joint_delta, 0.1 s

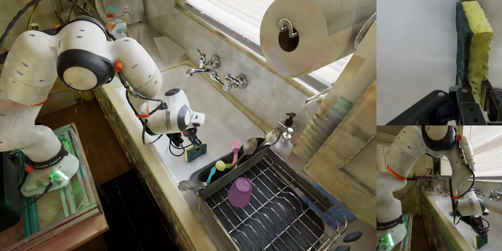R joints -25 40 7 -118 -73 165 48, 574 -154 58, 20 -25 -95, 0 97 -26, 14. Camera 226 -662 934, 33 56 -76, 86 -51 0

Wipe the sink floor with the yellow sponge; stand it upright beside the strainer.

R479520498526516499458486
